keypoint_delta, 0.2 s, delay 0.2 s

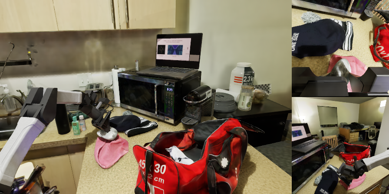R -241 502 859, 61 74 27, 64 -26 -72, 55. Camera 561, -1 34 94, 100 4 0

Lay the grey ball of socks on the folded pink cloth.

R500509499523493467473512524
